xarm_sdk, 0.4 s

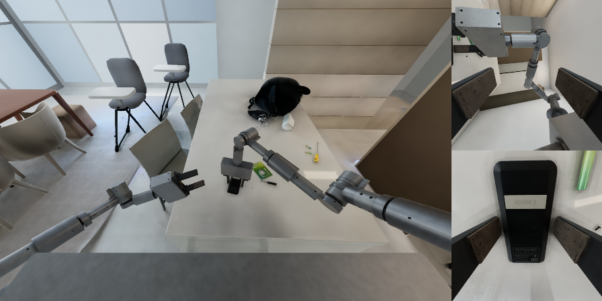R 551 -49 13, 1 1 -100, -26 -97 -1, 70. L 444 115 202, 25 -95 21, -10 19 98, 77. Base. Camera 84 1 718, 71 0 -70, 0 -100 0
right.set_servo_cartesian([550.8, -48.6, 13.2, -179.3, -0.6, -15.1])
right.set_gripper_position(768)
left.set_servo_cartesian([444.4, 115.0, 202.3, 77.8, -2.4, 15.3])
left.set_gripper_position(840)
base.move(0.0, 0.0, 0.0)

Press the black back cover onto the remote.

right.set_servo_cartesian([548.4, -47.9, 34.1, -179.3, -0.4, -14.9])
right.set_gripper_position(782)
left.set_servo_cartesian([444.4, 115.1, 202.3, 77.9, -2.4, 15.4])
left.set_gripper_position(847)
